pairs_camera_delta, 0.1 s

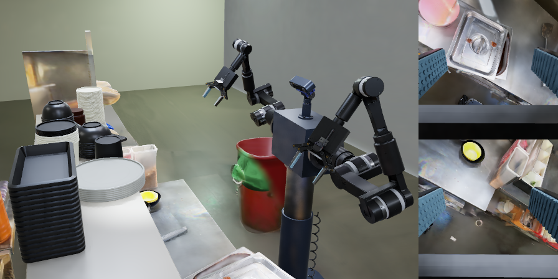R 0 -210 2174, -59 80 11, -68 -56 47, 84. L 305 120 1306, -54 83 11, -72 -53 46, 84. Base. Head 0 38. Camera 1063, 0 -94 -34

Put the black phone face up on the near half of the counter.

R: position x=-13 y=+6 z=-36 rotation rx=+2.1 ry=-3.1 rz=+2.0 | L: position x=+0 y=+0 z=+0 | base forward=+0 left=+0 turn_left=+0.0 | head pan=+0.0 tilt=-0.1
